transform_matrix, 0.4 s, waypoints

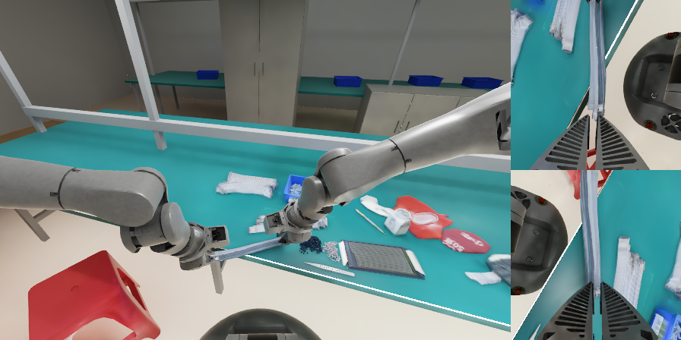R 341 -67 34, 39 16 -91, 88 22 41, 12. L 277 165 34, 45 -7 -89, -88 -22 -42, 12. Base. Camera -116 24 604, 84 -1 -55, -1 -100 0
right matrix: -0.262 0.885 0.385 0.341 0.963 0.215 0.161 -0.067 0.059 0.413 -0.909 0.034; gripper: 0.012
left matrix: 0.163 -0.880 0.446 0.277 -0.974 -0.217 -0.072 0.165 0.160 -0.423 -0.892 0.034; gripper: 0.012
base: 0.000 0.000 0.000

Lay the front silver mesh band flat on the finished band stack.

right matrix: -0.261 0.888 0.379 0.332 0.964 0.216 0.158 -0.070 0.059 0.407 -0.912 0.035; gripper: 0.013
left matrix: 0.168 -0.881 0.441 0.269 -0.973 -0.219 -0.069 0.165 0.157 -0.418 -0.895 0.036; gripper: 0.013
